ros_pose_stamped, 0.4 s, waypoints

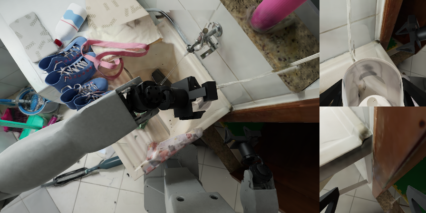R 360 -254 273, 78 -3 -62, -2 -100 2, 89. L 474 -2 506, 4 -81 -58, -100 -6 1, 74. Camera 410 147 933, 11 -5 -99, -3 -100 4
right_pose: {position: {x: 0.3603, y: -0.2541, z: 0.2728}, orientation: {x: 0.901, y: -0.005, z: 0.434, w: 0.011}}
right_gripper: {position: 0.0892}
left_pose: {position: {x: 0.4743, y: -0.0022, z: 0.5064}, orientation: {x: 0.650, y: -0.606, z: 0.330, w: 0.318}}
left_gripper: {position: 0.0738}

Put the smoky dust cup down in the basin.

left_pose: {position: {x: 0.4959, y: 0.0386, z: 0.4791}, orientation: {x: 0.601, y: -0.657, z: 0.306, w: 0.337}}
left_gripper: {position: 0.0576}
